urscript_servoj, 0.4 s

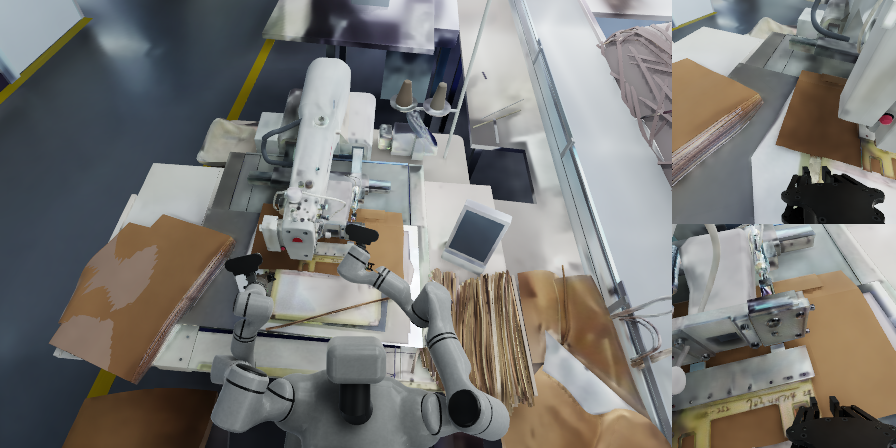R joints 88 113 -114 -49 -144 -86 252, 492 -7 42, 45 -8 -89, -20 -98 -2, 20. L joints -24 -115 75 129 171 111 -205, 403 308 82, 62 15 -77, 30 -95 6, 21. Camera -147 42 1201, 57 3 -82, 8 -100 1
servoj([1.5441, 1.9670, -1.9829, -0.8508, -2.5191, -1.4961, 4.4041]) # right
rq_move(171) # right
servoj([-0.4137, -2.0065, 1.3034, 2.2441, 2.9894, 1.9436, -3.5792]) # left
rq_move(168) # left

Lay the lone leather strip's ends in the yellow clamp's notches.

servoj([1.5746, 1.9628, -1.9342, -0.8542, -2.5143, -1.6363, 4.6043]) # right
rq_move(169) # right
servoj([-0.6459, -1.9319, 1.4757, 2.0633, 3.0942, 2.1597, -3.9820]) # left
